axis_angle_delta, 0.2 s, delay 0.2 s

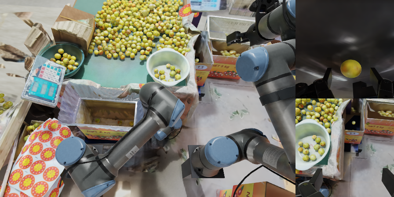R 374 -368 835, 52 1 -86, 0 -100 0, 88. L 392 -51 31, 42 50 -76, -76 65 1, 61. Camera -172 15 1333, 50 -2 -87, 0 -100 2

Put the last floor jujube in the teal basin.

left position: 0.5 0.8 -1.1; rotation: 0.96 -0.13 0.23 0.1; gripper: 6.1
